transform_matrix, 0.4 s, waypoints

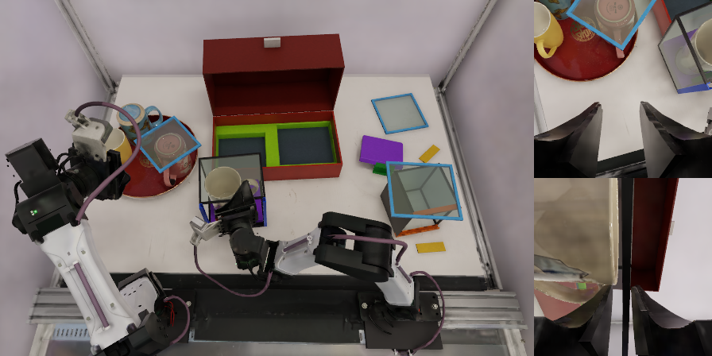R 257 83 156, 96 29 -1, 1 0 100, 20. L 212 340 305, 79 -20 -58, -25 -97 -1, 38. Camera -174 9 981, 49 2 -87, 1 -100 -1
right matrix: -0.290 0.008 0.957 0.257 0.957 0.002 0.290 0.083 0.000 1.000 -0.009 0.156; gripper: 0.020
left matrix: 0.557 -0.253 0.791 0.212 -0.150 -0.967 -0.204 0.340 0.817 -0.005 -0.577 0.305; gripper: 0.038

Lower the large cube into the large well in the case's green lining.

right matrix: -0.289 -0.001 0.957 0.257 0.957 0.001 0.289 0.083 -0.001 1.000 0.000 0.159; gripper: 0.000
